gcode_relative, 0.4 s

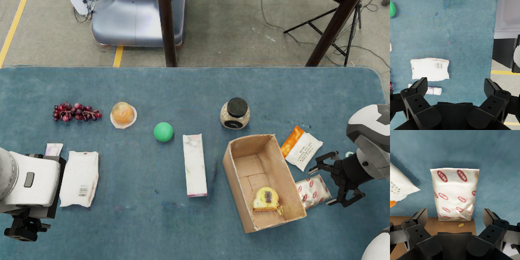R 429 -386 69, -21 47 -86, -92 -40 1, 85. L 326 259 314, 0 0 -100, -100 -1 0, 85. Camera 240 -28 888, 40 1 -92, 3 -100 0

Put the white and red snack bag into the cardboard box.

T1 G91 G1 X-7.9 Y16.4 Z-34.0 A0.0 B-0.1 C-0.6 S85.0
